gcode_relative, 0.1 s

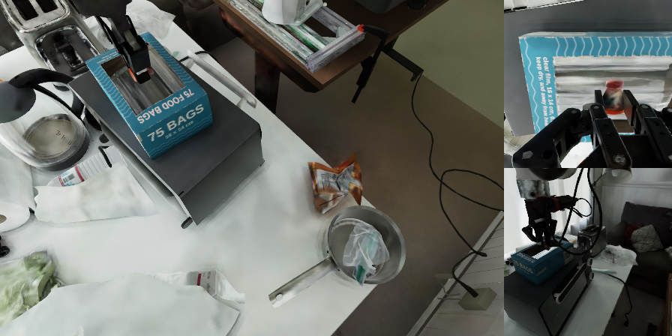R 591 276 293, 0 1 -100, 1 100 1, 27. Camera 663 662 623, -29 -35 -89, -78 62 1

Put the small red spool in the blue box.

G91 G1 X0.1 Y-0.1 Z-3.4 A0.0 B0.0 C0.0 S0.2
